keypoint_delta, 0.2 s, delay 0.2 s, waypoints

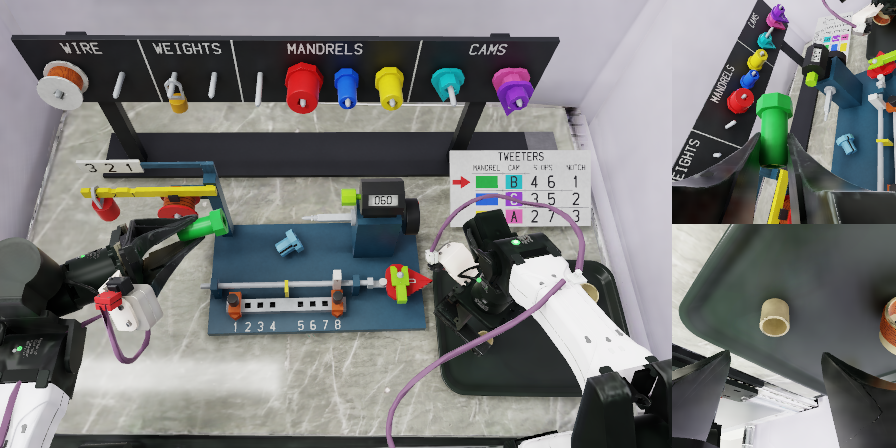R 283 874 255, 0 100 0, 70 0 71, 85. L -165 611 301, 92 0 39, 26 75 -61, 24. Camera 951, 2 89 46, 100 -3 0

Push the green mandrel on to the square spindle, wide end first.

R500501499497500498503498504 L505553535504491475525519436
